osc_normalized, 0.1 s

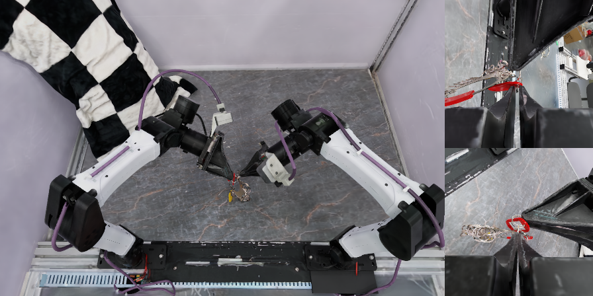R 163 -22 247, -39 81 -44, 60 59 54, 1. L 166 15 242, -31 -90 -30, -66 -2 75, 3. Camera -164 9 963, 49 3 -87, 1 -100 -3

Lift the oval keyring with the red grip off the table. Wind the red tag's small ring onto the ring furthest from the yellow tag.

[-0.001, -0.001, -0.002, -0.012, -0.010, 0.011, 1.00, -0.003, -0.001, -0.003, 0.006, -0.011, -0.016, 1.00]
